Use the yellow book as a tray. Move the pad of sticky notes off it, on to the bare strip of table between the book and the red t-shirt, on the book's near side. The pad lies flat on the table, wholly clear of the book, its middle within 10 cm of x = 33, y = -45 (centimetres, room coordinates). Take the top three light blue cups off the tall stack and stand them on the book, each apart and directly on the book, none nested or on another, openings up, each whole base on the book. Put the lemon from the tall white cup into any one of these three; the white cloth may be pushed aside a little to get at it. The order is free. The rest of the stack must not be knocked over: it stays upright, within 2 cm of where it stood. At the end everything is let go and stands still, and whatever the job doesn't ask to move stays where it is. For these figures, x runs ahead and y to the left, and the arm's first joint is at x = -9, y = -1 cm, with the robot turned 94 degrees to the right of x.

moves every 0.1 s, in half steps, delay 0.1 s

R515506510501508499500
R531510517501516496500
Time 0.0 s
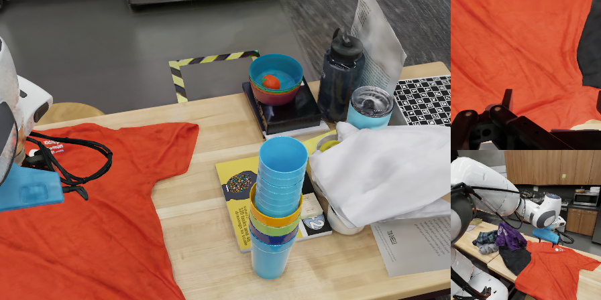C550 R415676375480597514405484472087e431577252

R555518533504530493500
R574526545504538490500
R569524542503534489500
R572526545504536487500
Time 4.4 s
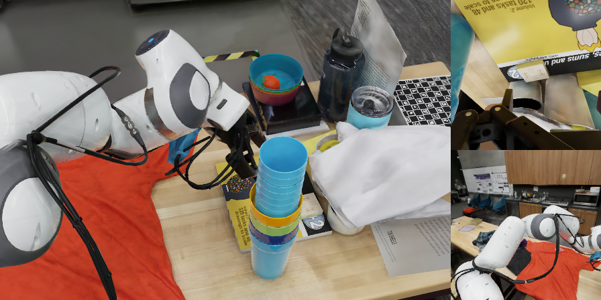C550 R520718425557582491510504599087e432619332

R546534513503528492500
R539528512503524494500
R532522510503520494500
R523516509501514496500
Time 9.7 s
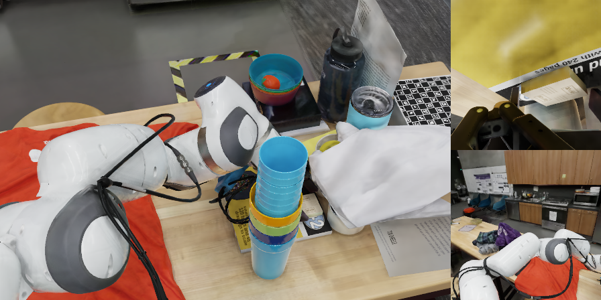C550 R543743417558578478536500593071e445647338

R499498499499500499460
R499498499499500499460
R499498499499500499460
R499498499499500499460
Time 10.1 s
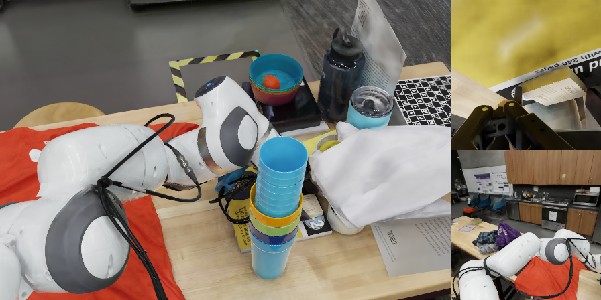C550 R543743417558578478536500593069e445647338

R487484501
R479468504
R448446509
R419428512
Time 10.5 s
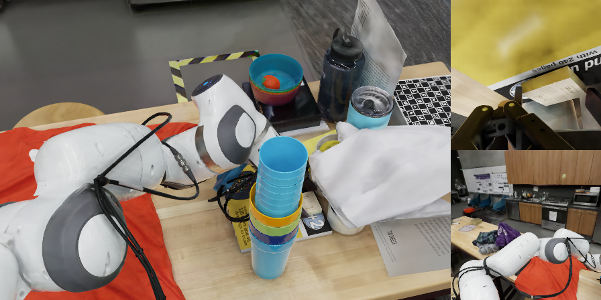C550 R542742419560577479534499594069e443646338

R400432494
R390444473499506504490
R389460455499506504490
R414474449496506504490
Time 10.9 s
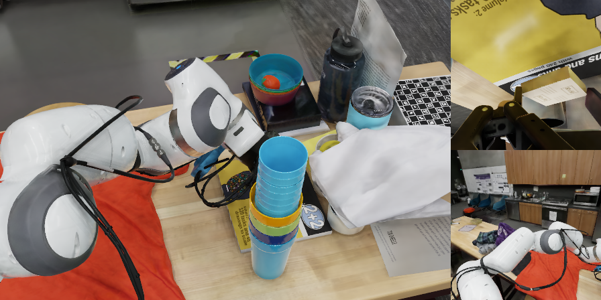C550 R528734422560577480534499594069e435638339

R420482444497506503490
R420488441
R413490439
R424490448
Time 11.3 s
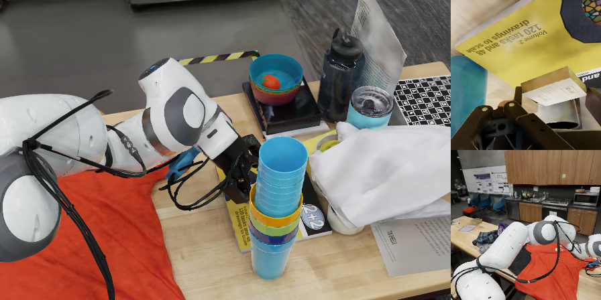C550 R517733416559577477536501593069e426630337

R419490448
R416488448
R409488444
R424488451
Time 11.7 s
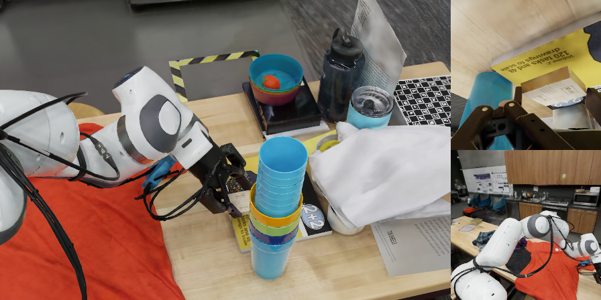C550 R507733412559577476536501593069e420624335

R420488449
R419490448
R413492445
R426492452
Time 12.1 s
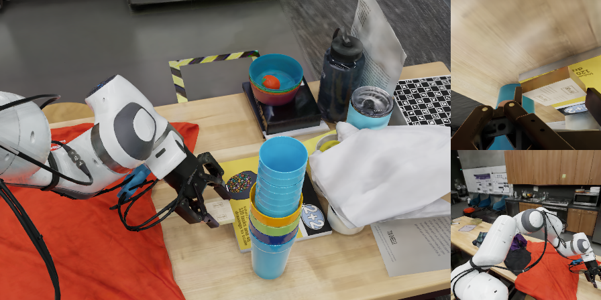C550 R495734406559577476536501593069e412618332

R438508451
R454520453
R465530453
R474526459
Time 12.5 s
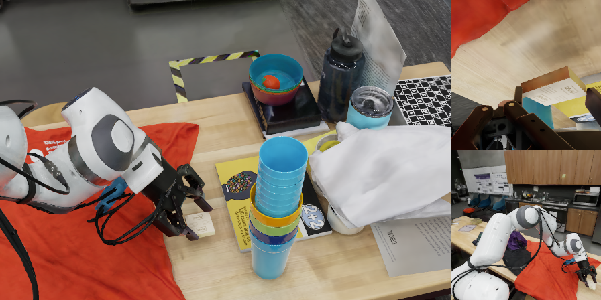C550 R487738400559577476536501593069e408616330

R482524467
R488518479
R493516484
R494514489
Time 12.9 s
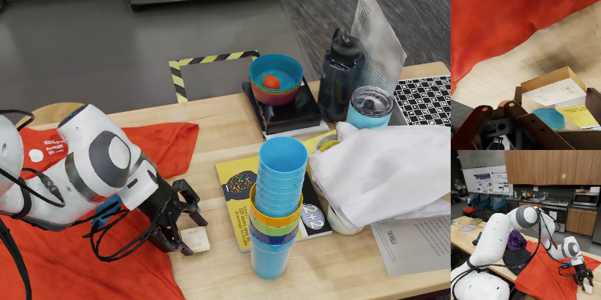C550 R485742396559577476536501593069e407616330

R494514491
R496516496
R496518499
R494520500
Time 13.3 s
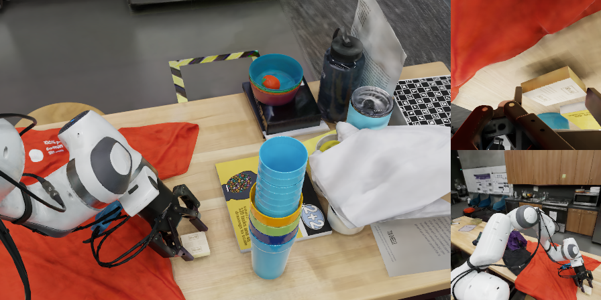C550 R485744394558578476537501593069e407616330

R493516501
R493512501
R491506503
R491504506
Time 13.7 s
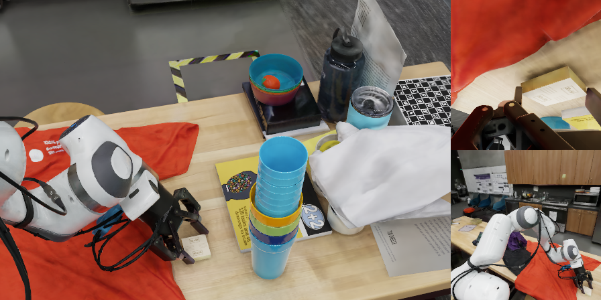C550 R486746394559577476536501593069e406617330

R491502506
R491502506
R493502504
R496500501
hold
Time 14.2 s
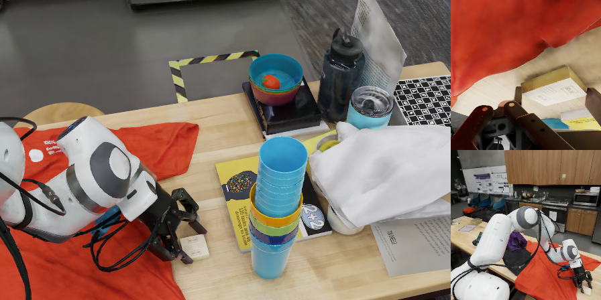C550 R485746395559577477536500593069e406617330

hold
hold
hold
hold
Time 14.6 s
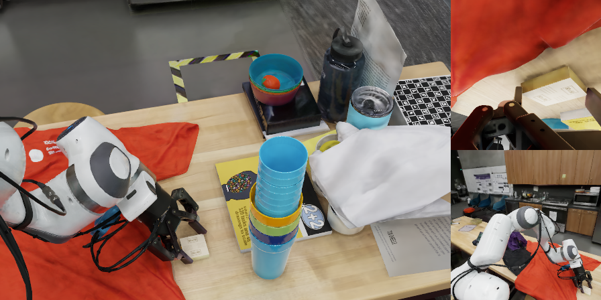C550 R485746395559577477536500593069e407617330

hold
hold
hold
hold
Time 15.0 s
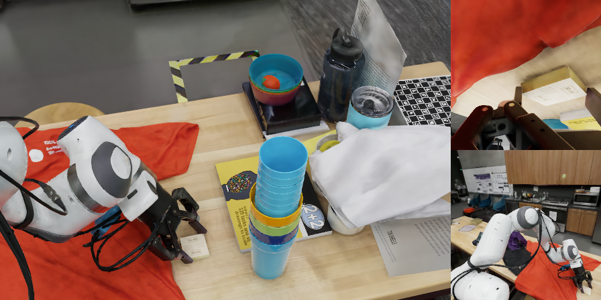C550 R485746395559578477536500593069e407617330

R499496499500500500519
R499494499500500500519
R499480499500500500519
R500468497500500500511
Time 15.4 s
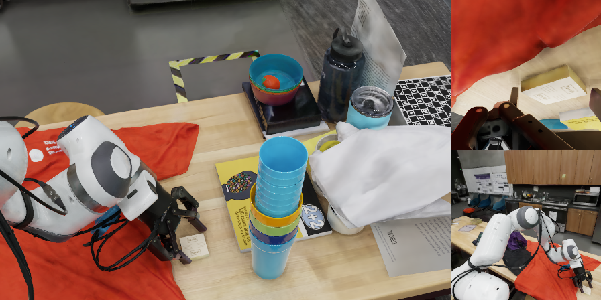C550 R485746395559578478536500593085e407616330

R500436494
R500408492
R502372487497490508500
R499348484496482515500
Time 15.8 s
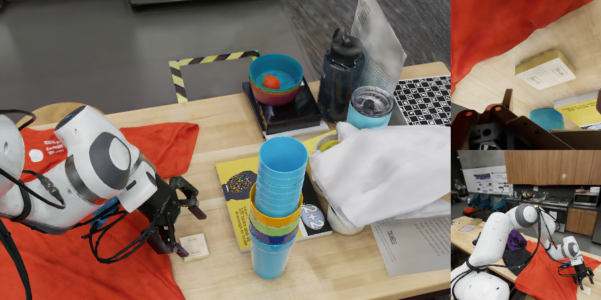C550 R485738397559578480535498594087e408611327

R497334480497474523500
R495328474495472527500
R493330470495470530500
R489334469495470530500
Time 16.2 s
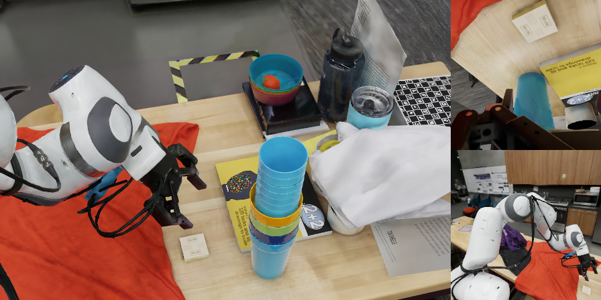C550 R486712398552584488522500598087e415595312

R488340473497468531500
R488342473497468531500
R490346476497468531500
R489348477497468531500
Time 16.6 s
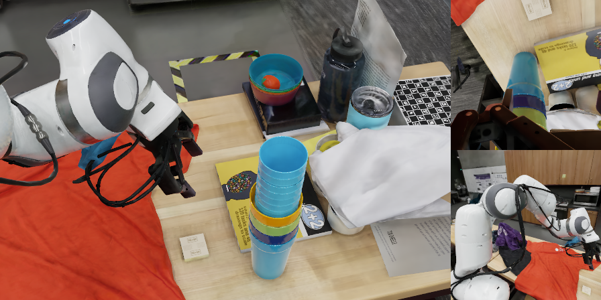C550 R486687397542591497506501600087e423583295

R496350482497466534500
R503350486497466534500
R536372482497470531500
R565394478495474527500
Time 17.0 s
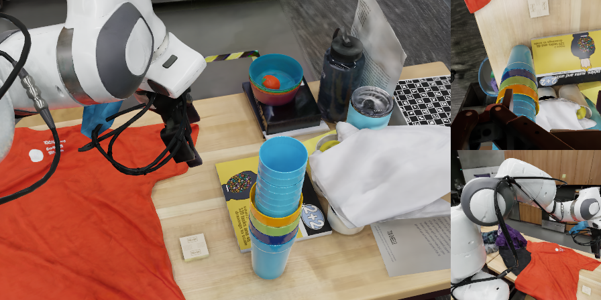C550 R488666395530595503492499600087e429579282

R584442477496482518500
R589478480494490511500
R581504486493494507500
R558514497491496503500
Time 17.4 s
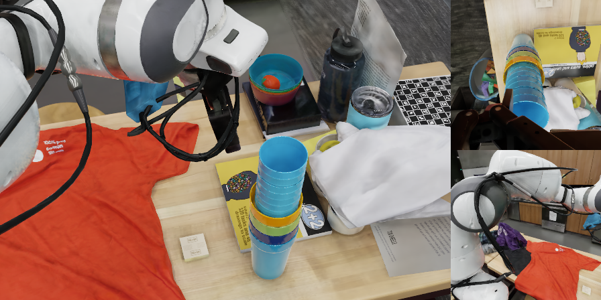C550 R503654388521597507484497599087e432578278

R552518502491496503500
R547518508493498501500
R547516511494498500500
R544514510
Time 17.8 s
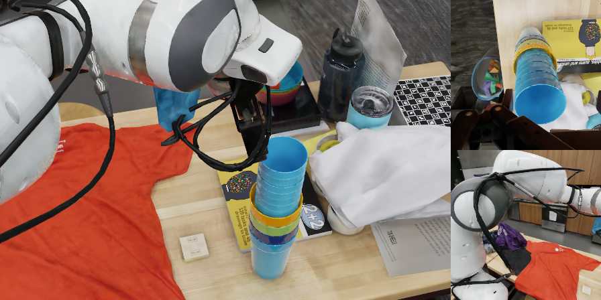C550 R510656386521598505483499599087e433579281

R538512513
R531510517
R525510520
R524510522
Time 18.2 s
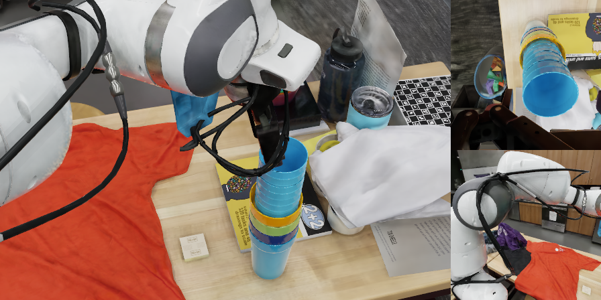C550 R515657384521598504483499599087e433580283

R524510519
R525510517
R525510517
R520508520
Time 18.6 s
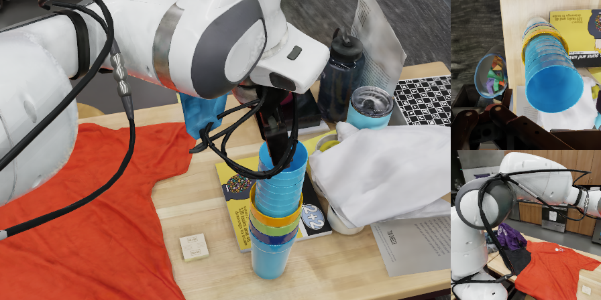C550 R517657384521598504483499599087e433580284

R514508523
R510506524
R507506524
R505506523
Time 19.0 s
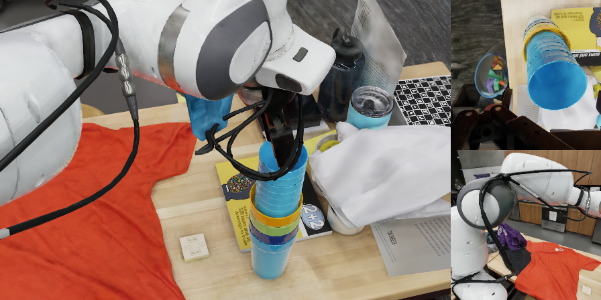C550 R518657384521598504483500599087e433580285

R505506523
R505506520
R503506514
R500504508
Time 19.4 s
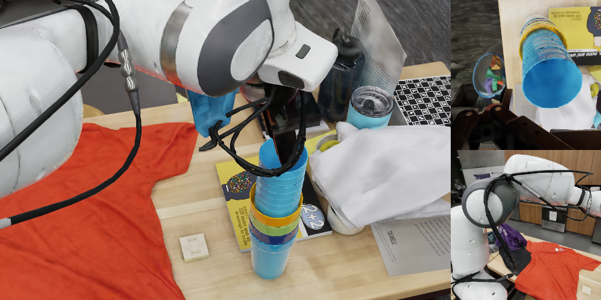C550 R519658386521598504483499598087e433581288

hold
hold
R497498494
R499498493
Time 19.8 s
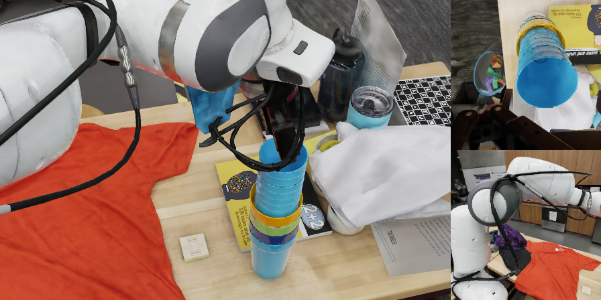C550 R519658387522598503482501598087e432582290

R497498494
R496500496
R493500496
R493500496
R493500496
R493500496
R493500496
R494502497
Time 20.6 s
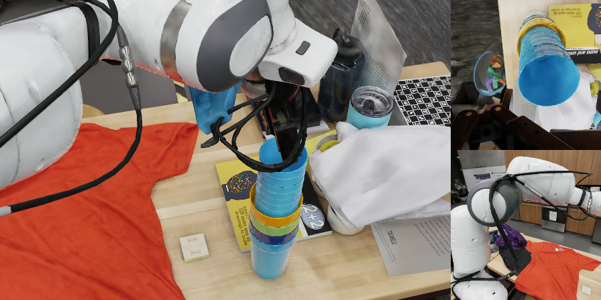C550 R520658387521598504483500598087e432582290

R494502497
R496502499
R496502499
hold
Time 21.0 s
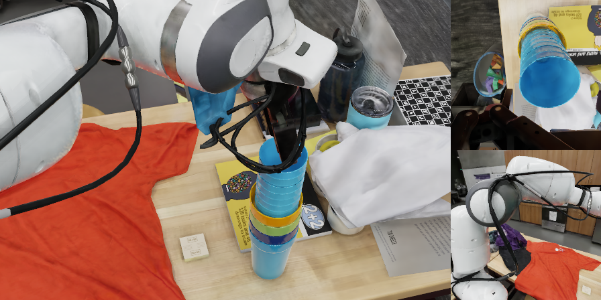C550 R519658386521598504482500598087e432581289

hold
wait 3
R504506499
R503512497
R504516496
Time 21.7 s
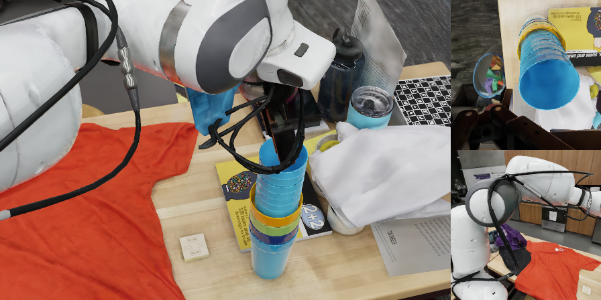C550 R519659386520598504482500598087e432581289

R507518496
R508518500
R510518502
R510520504
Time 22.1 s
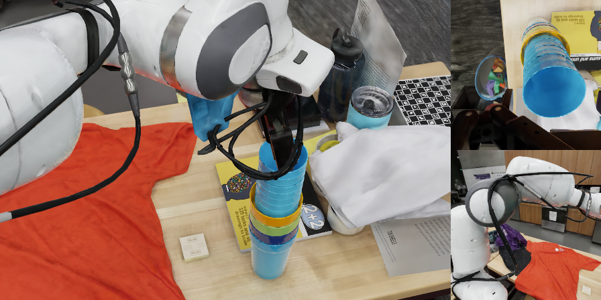C550 R518661385519598502482501598087e432581289

R511522506
R511520506
R513520507
R513520507
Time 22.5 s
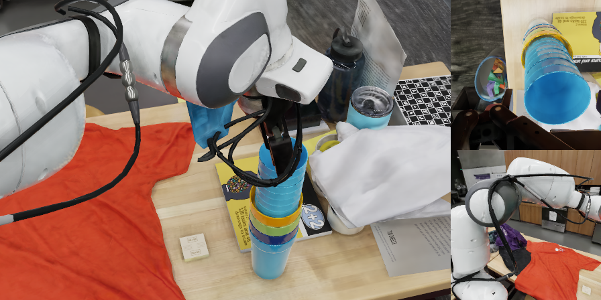C550 R518664384519598502482501598087e432581289

R514520509
R513516510
R513510510
R514506511
